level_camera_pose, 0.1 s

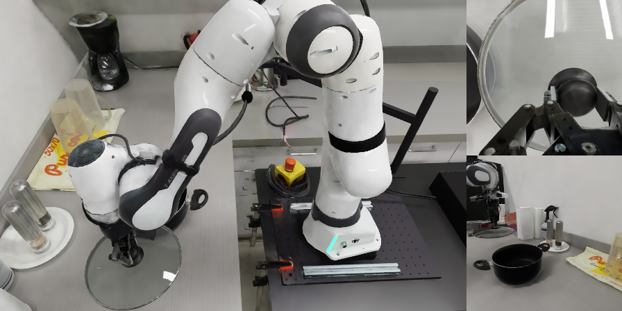R -257 731 407, 2 100 -2, 1 -2 -100, 46. Camera 929, 0 70 72, 100 0 0
R436683352502600498501498400046

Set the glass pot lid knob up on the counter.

R434691345501600500502500400006
